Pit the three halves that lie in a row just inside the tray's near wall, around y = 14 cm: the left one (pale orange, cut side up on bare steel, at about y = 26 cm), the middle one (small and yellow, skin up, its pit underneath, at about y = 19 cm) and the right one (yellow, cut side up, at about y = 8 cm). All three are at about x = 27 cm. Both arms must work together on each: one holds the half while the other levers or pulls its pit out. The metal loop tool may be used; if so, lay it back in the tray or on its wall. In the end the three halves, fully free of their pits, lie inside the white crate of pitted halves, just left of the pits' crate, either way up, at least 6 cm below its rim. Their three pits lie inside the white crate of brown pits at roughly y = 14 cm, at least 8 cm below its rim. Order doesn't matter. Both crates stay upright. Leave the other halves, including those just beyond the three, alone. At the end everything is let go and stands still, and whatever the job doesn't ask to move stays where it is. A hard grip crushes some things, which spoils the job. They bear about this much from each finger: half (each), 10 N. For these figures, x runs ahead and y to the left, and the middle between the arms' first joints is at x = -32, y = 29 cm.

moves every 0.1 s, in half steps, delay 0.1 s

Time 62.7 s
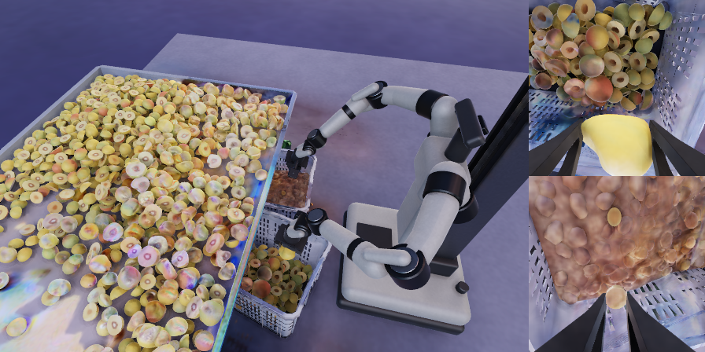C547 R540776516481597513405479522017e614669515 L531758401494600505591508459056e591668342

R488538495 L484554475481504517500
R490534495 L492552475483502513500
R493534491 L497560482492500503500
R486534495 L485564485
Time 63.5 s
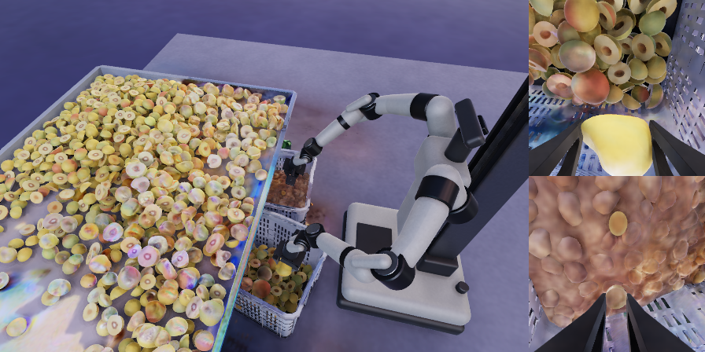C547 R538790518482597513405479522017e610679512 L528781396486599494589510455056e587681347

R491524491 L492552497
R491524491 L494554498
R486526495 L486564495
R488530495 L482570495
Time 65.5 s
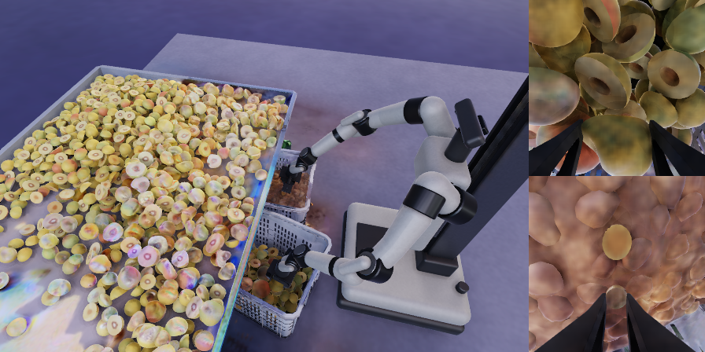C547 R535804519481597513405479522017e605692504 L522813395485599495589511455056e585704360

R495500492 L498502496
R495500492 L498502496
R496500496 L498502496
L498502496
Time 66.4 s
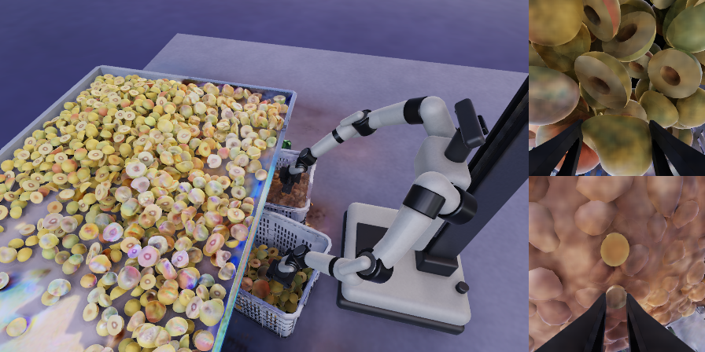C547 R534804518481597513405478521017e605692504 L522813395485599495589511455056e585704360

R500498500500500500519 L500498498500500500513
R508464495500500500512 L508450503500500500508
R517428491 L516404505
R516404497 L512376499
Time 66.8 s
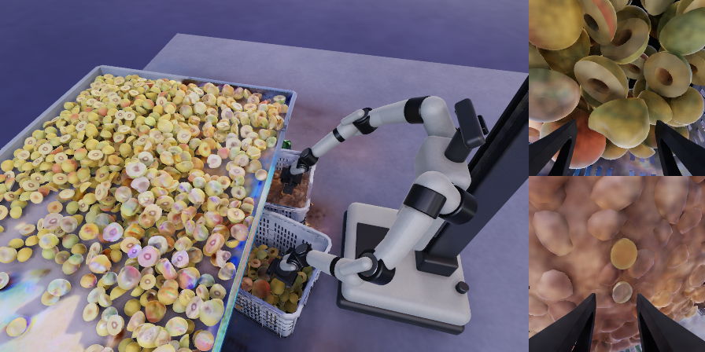C547 R536802515482598511404480520034e607689506 L524808397485599496588511454067e585700357

R511398513 L507374486
R516406507504500500500 L517382485
R518414497502496500500 L521386491
R515420489504486498500 L520396501502498498495
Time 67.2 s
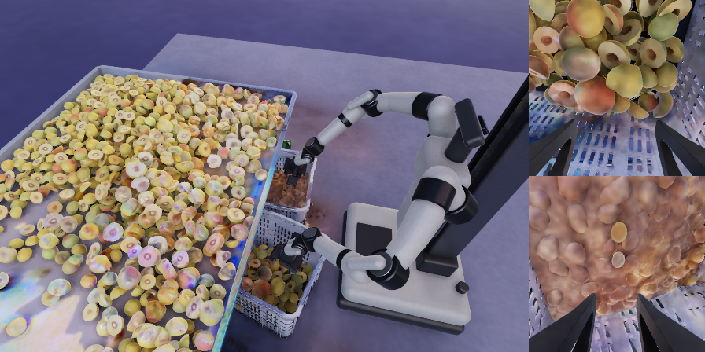C547 R539783513480597512404478518034e612674513 L527783398484599496588513454067e587684348

R511422489506478498500 L515402509508498499495
R507424484506472498500 L515420519520500495495
R505426480504470498500 L512432529532502494495
R505426480506472498500 L510440535536504494495
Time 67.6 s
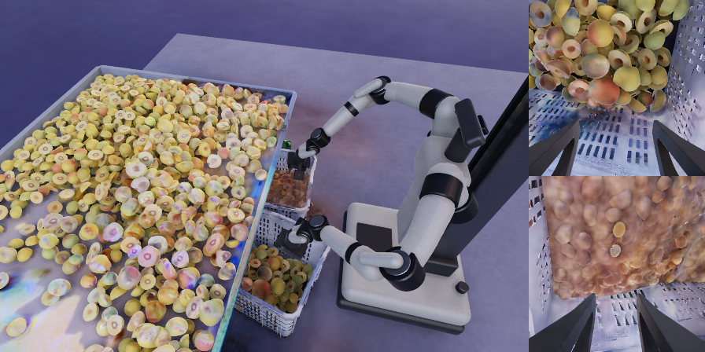C547 R541769509479597512402478502034e616662515 L529764403486599508588516455061e590672342

R507426480506472498500 L513446539536504494495
R507426478506472498500e532454506 L515448545538504494495
R507426480506472498500e534456506 L515448545539504493495
R507430480504472496500 L513450543539504493495
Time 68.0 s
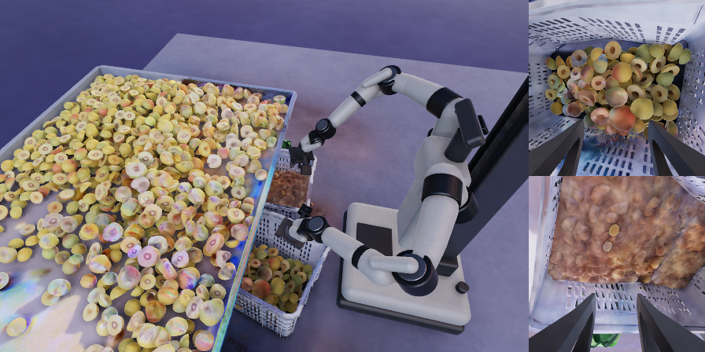C547 R541755504477597511404480480034e621652515 L530752412489593535587526457054e595668338

R505426482506472498500 L513450545538504494495
R503432482506472498500 L515456545538506494495
R503440480506472498500 L515458545538506494495
R495446482508472499532 L511466543539504493495
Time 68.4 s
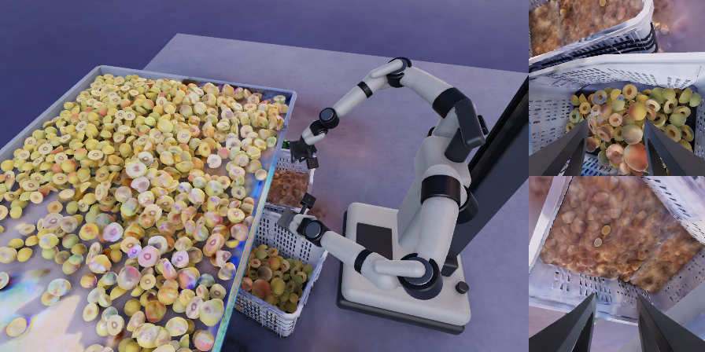C547 R541741499475597509410481460034e626644514 L532741423494579561585536462047e596668336

R489448479506472498532 L509472539539504493495
R481454483508472499519 L509480539539504493495
R471458486510472499500 L513484545539504493495
R465466482510472499500 L513490547541504493495
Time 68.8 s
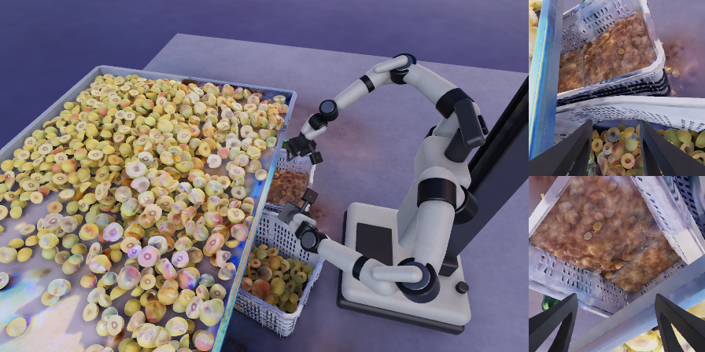C547 R538732495475596508421484441066e626640512 L534734431499560580585542470039e596673336

R463472480508472499500 L511494545541506493495
R459480481508472499500 L511498545541506493495
R455484485508472499500 L513500547541506493500
R455490483508472499500 L513500547541506493500
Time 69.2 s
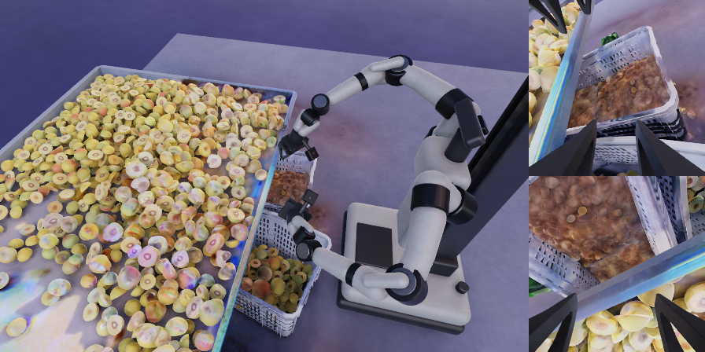C547 R529725491472596507435487425066e621640509 L536732440504534594586547479033e594685338

R455494481508472497500 L511500545541504493500
R453492479508472499500 L511498545541504493500
R453490477508470499500 L513498545541506493500
R475498484504482498500 L510500531524504496500
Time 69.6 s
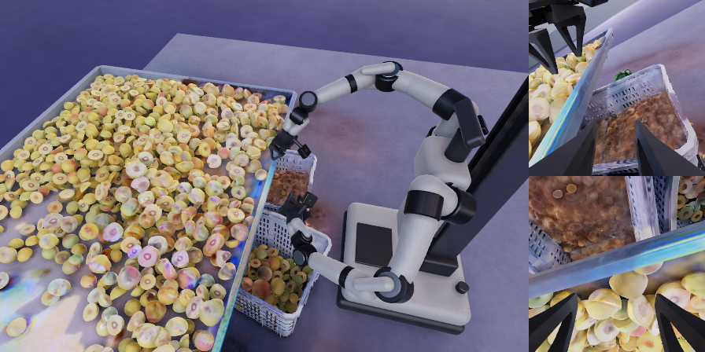C547 R519722488471595508451492413066e612643504 L537731448507506600586549490032e592699344

R477498486504486498500 L510500527520506495500
R473496488504482498500 L506496524524506498500
R469492484504482500500e471520482 L506496530526504496500
R485498485502490500500e485514491 L513502523514504495500
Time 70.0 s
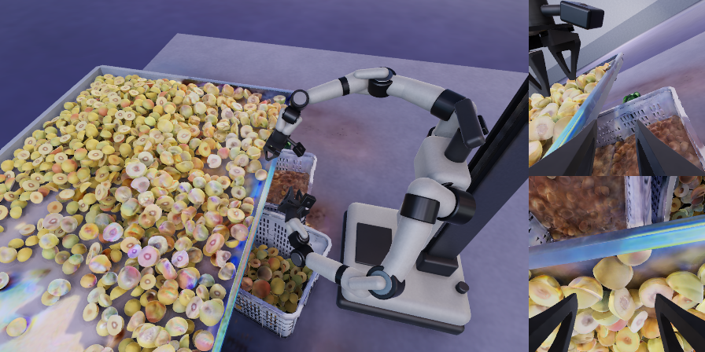C547 R513720486470595507463495407066e607646500 L537730453510489599587549497032e592709351

R490504493502492498500 L507500514512504497500
R490504501504492498500 L503496512512504499500
R486500495502492498500 L503498516512502497500
R489498487502492498500 L509500515510504497500
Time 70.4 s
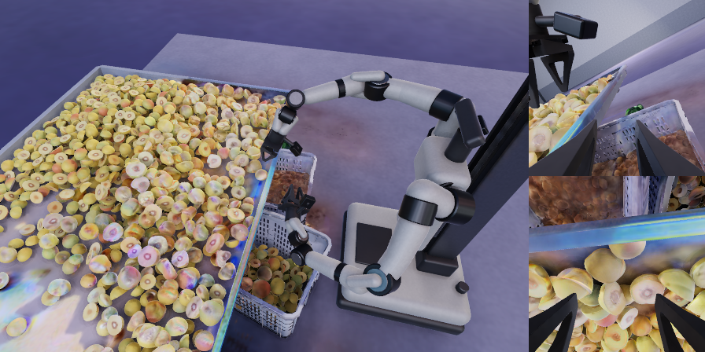C547 R510720485470595507469497405066e604648497 L538730456511480597588548500032e592714356

R491498491502494500500 L505500510508504497500
R492500493500494500500 L503498508508502499500
R492498495500494500500 L505498510510502499500
R492500495502494500500 L505500510508502499500
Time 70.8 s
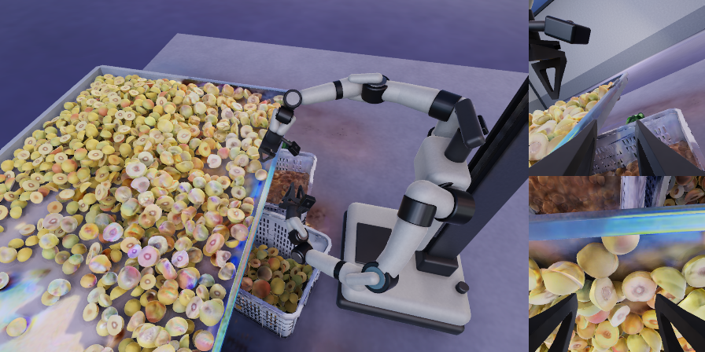C547 R508719483469595507473498404066e601649495 L539729457512474596588547502032e593717360

R494502494 L503500508506502498500
R498502496 L504498504
hold
hold
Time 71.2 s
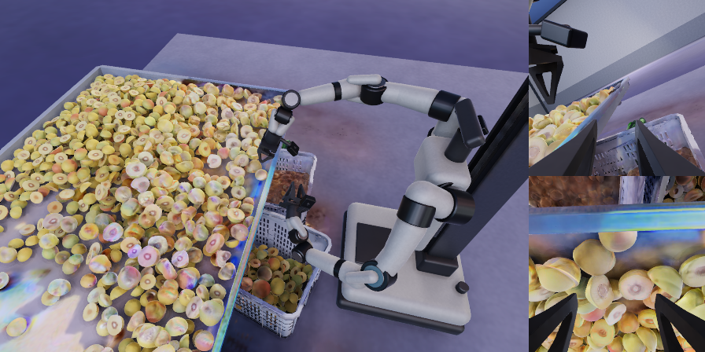C547 R507719483469595507475499403066e600649493 L539729459512471595588547503032e593719362

hold
hold
R496530500500498498500
R490560499500498496500
R494568496498498494500
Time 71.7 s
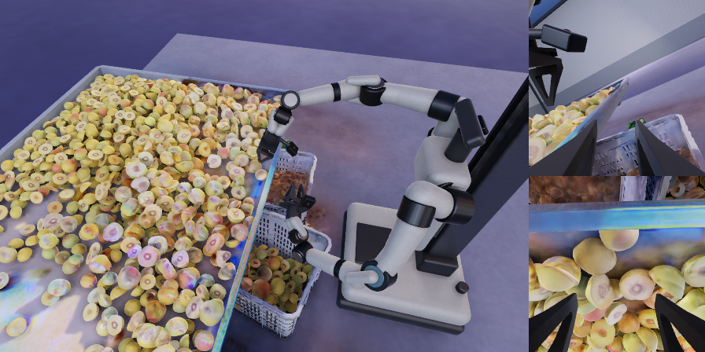C547 R505721483469595507476499403066e599651492 L539729459512471595588547503032e593719362

R497566490497498492500
R493556491498500494500
R495552492498500494500
R499532488
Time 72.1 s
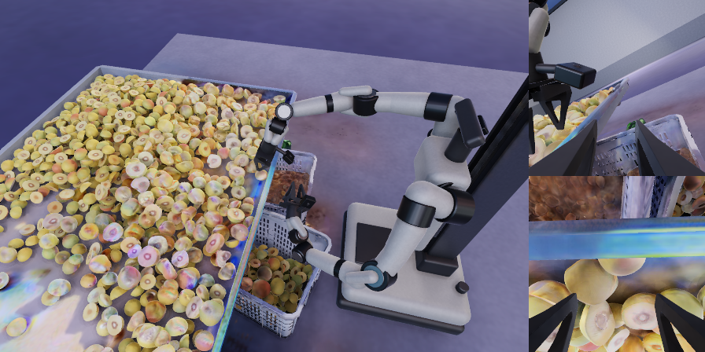C547 R504733484472596506475499403066e594658488 L539729459512471595588547503032e593719362

R503528492498498494500
R500526496499498492500
R500528494499500492500
R507532488499498492500
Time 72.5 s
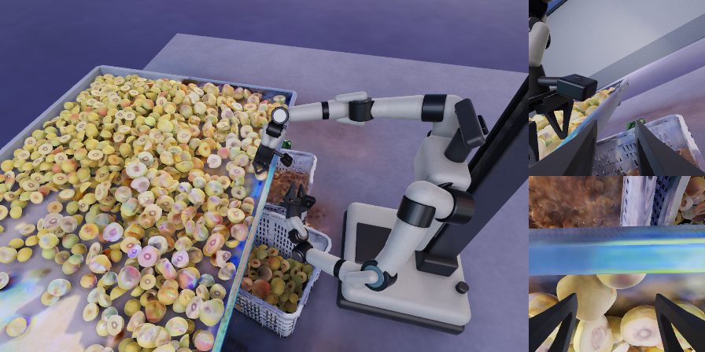C547 R503738483476597505476499403066e591663484 L539729459512471595588547503032e593719362

R506526494
R502518500
R498510500
R498508502
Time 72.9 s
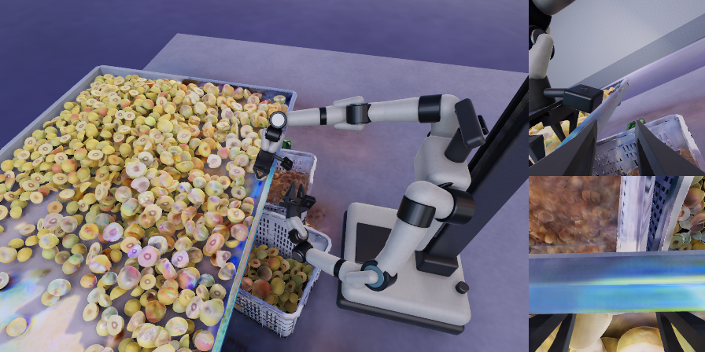C547 R504743482479598503476498403066e590667484 L539729459512471595588547503032e593719362

R498506502
R496506500500500502496
R496508500
R498508502502500500495
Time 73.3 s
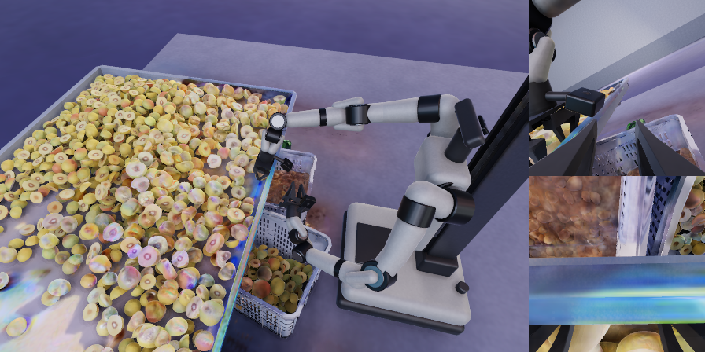C547 R504744482479598504477499403064e590668484 L539729459512471595588547503032e593719362

R498506500500500500495
R500504500502500500495
R500500498502500500495
R500500498500500500495
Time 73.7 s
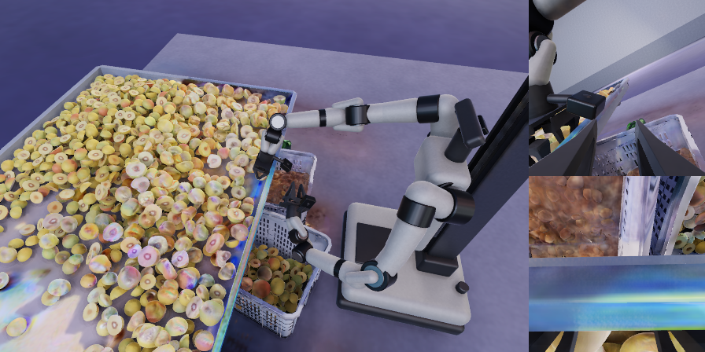C547 R503745483479598505476499403056e589669485 L539729459512471595588547503032e593719362

R498498496498500500495
hold
hold
hold
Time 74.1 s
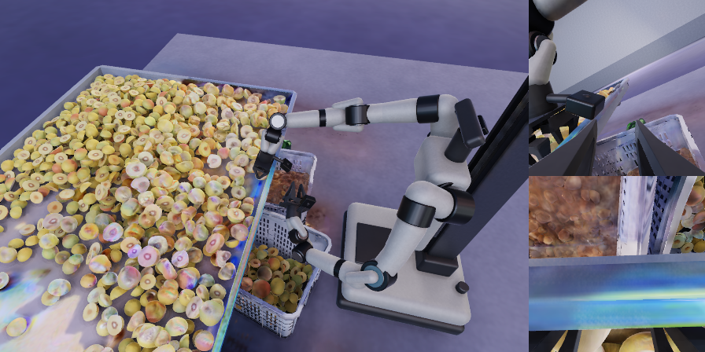C547 R503745483479598503476498403052e589669485 L539729459512471595588547503032e593719362

R500500500502500500495
R500500500502500500495
R500498500500500500495
R498498498498500500508
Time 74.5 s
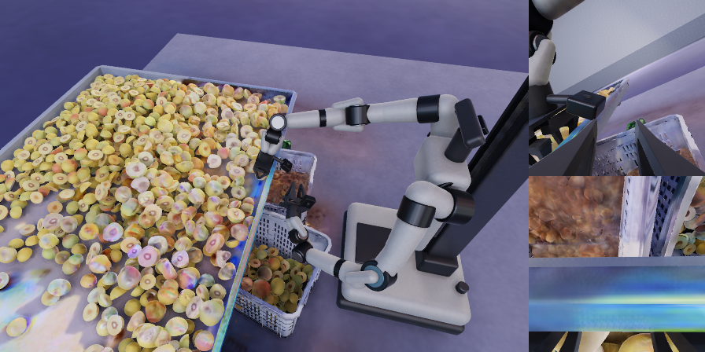C547 R503745483479598505477500403051e589669484 L539729459512471595588547503032e593719362

hold
hold
hold
hold
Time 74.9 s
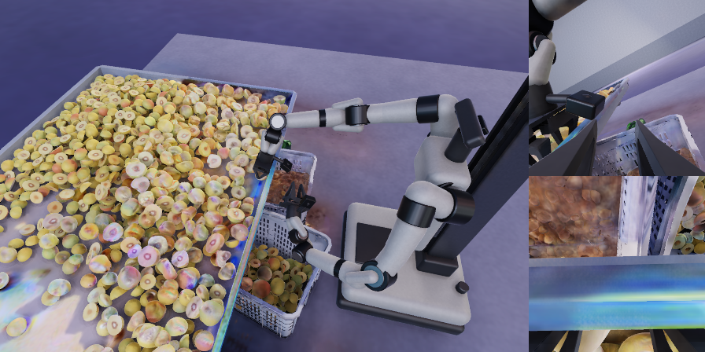C547 R503745482479598504476499403051e589669485 L539729459512471595588547503032e593719362

hold
hold
R496484496499500508500
R496482500501502510500
R492460501499504516500
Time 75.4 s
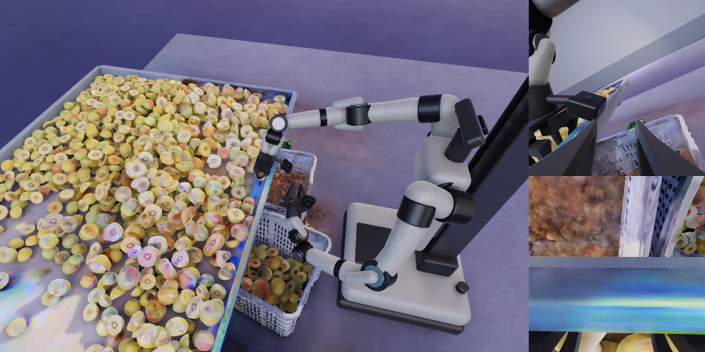C547 R503745482477597507477501403051e591666485 L539729459512471595588547503032e593719362

R492438501492504524500
R494418502486504527500
R493436516491504519500
R499442522489510513500
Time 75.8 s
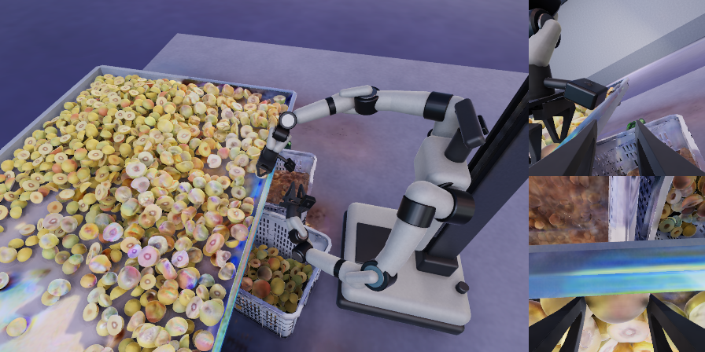C547 R504736480465594502477493403051e597658493 L539729459512471595588547503032e593719362

R505440508481514513500
R519452511476520500500
R525460518477526488500
R529474516477526482495
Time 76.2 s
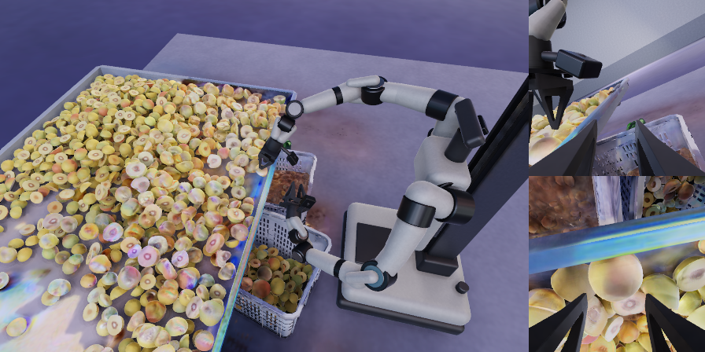C547 R507728480463593492467480408049e603653500 L539729459512471595588547503032e593719362

R529474514477526482495
R529472516477526484495
R500500500500500500495
R500500500500500500495
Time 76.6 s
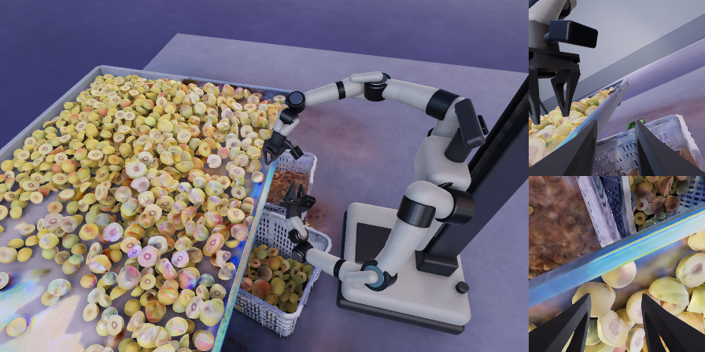C547 R513725481473595484451472417041e606652503 L539729459512471595588547503032e593719362

R503494488492504497495
R502492504496504498500
R499494516
R497496512
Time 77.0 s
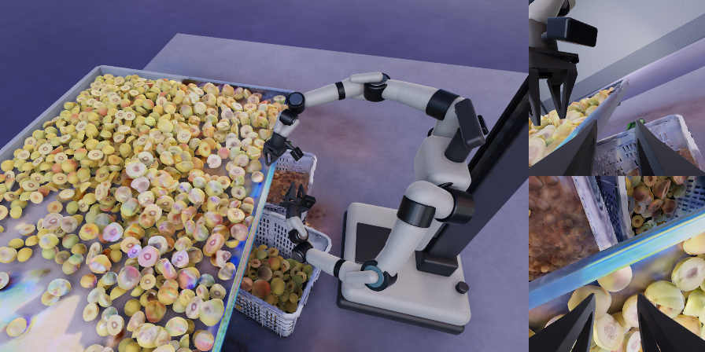C547 R513725478474595482452471417035e605652503 L539729459512471595588547503032e593719362

R497496512
R497496512
R497494508
R497496508
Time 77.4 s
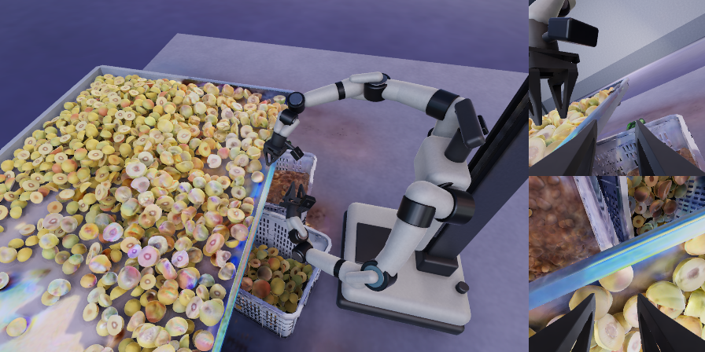C547 R513725479474595482452471417035e605652503 L539729459512471595588547503032e593719362

R498498506
R498498504
hold
hold
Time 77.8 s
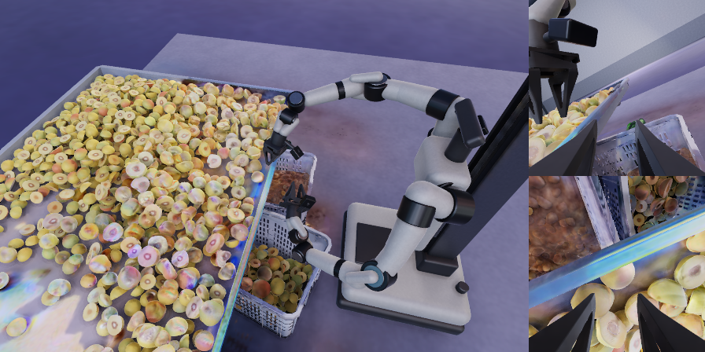C547 R513725479474595482451471418035e605652502 L539729459512471595588547503032e593719362

hold
R480510503516498501532
R460520505532494500532
R449524489538488500519
R452528473536484498500
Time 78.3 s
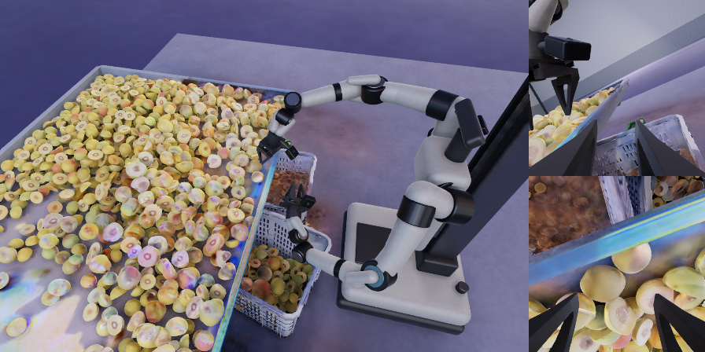C547 R507726485473596498452485414065e601653497 L539729459512471595588547503032e593719362

R468542476522488493500
R479552481511492491500
R493542484505494492500
R501542480496496494500
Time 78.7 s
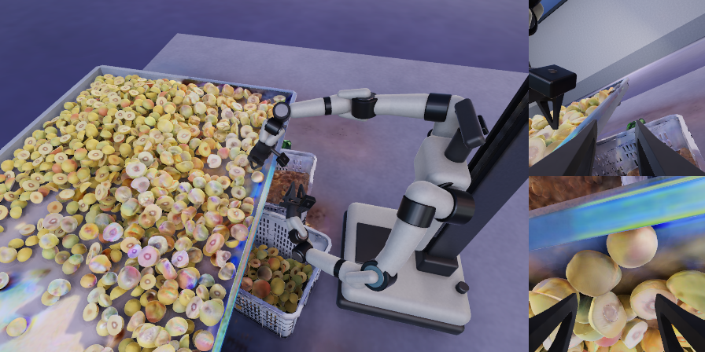C547 R500732485475596513456500410066e592659484 L539729459512471595588547503032e593719362

R499536480494496494500
R501538486496498494500
R507540490499498492500
R505528488498496494500
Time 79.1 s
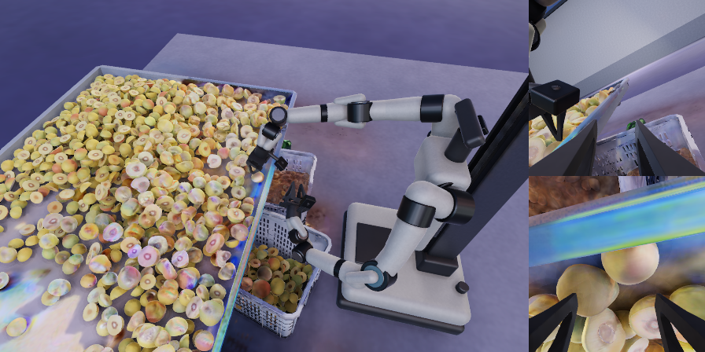C547 R500738484478597511456500410066e590664483 L539729459512471595588547503032e593719362

R499518482
R497514480
R497512482
R501516484
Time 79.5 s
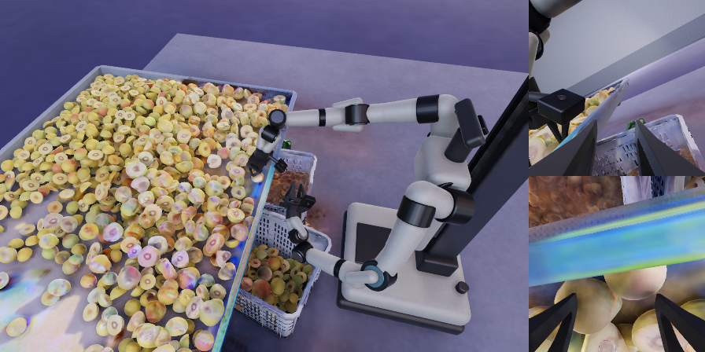C547 R499741484479597511456501410066e589669485 L539729459512471595588547503032e593719362

R503518484
R503520484496498500496
R503522486
R501518488496500500495
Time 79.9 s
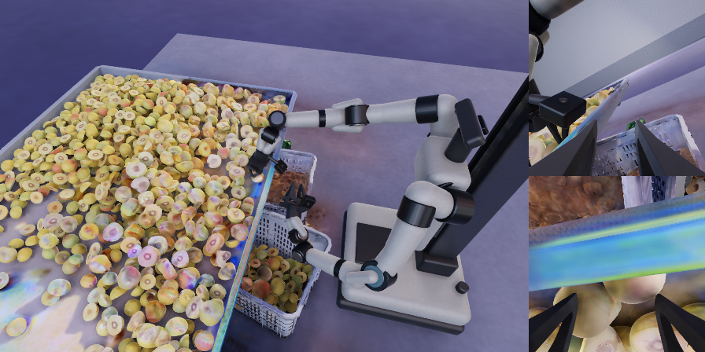C547 R499742483479597511458501409064e589670485 L539729459512471595588547503032e593719362

R503514490498500500495
R503512490498498500495
R503510492498498498495
R503510492496500498495
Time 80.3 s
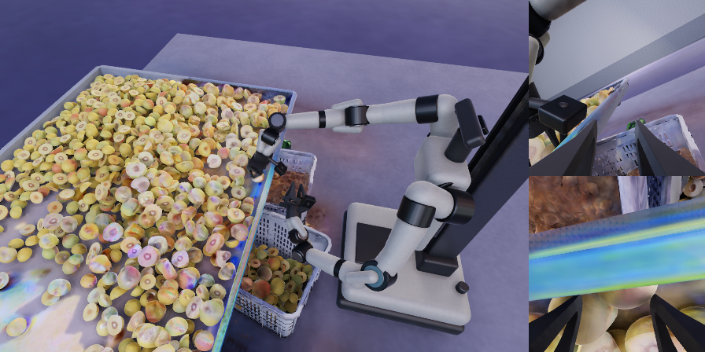C547 R499743483478597510457500410057e589670485 L539729459512471595588547503032e593719362

R504512494500498498495
R505510492500498500495
R503508492
R502504498
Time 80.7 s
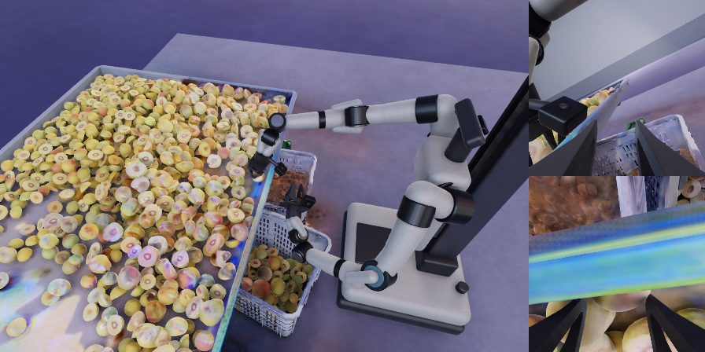C547 R499743482478597510458500409049e589670485 L539729459512471595588547503032e593719362

R504506500
hold
hold
R500498500500500500495
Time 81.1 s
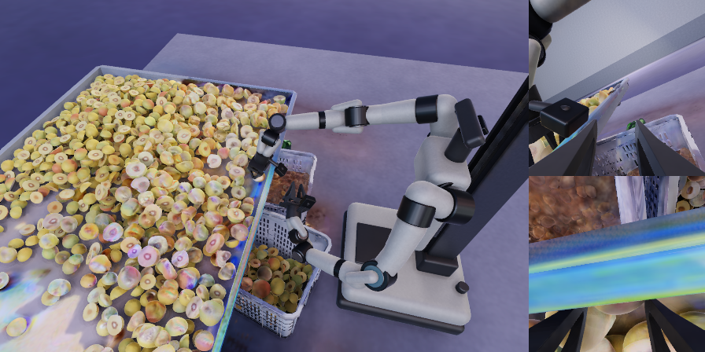C547 R500744482479597509458500409049e589671485 L539729459512471595588547503032e593719362

R498496498500500500495
R498496500500500500495
R498496498500500500495
R498498498500500500495
